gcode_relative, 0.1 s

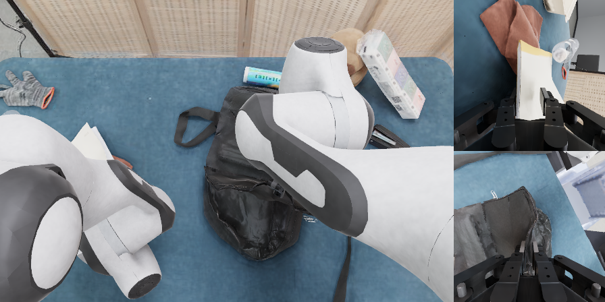R 348 -91 193, -39 3 -92, -80 48 35, 7. L 354 363 32, 65 60 -47, 35 31 88, 28. Camera 160 13 884, 36 2 -93, 5 -100 0

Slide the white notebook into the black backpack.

T1 G91 G1 X0.0 Y0.0 Z0.0 A0.0 B0.0 C0.0 S0.3
T2 G91 G1 X0.4 Y-0.1 Z0.3 A0.0 B-0.1 C0.1 S28.4
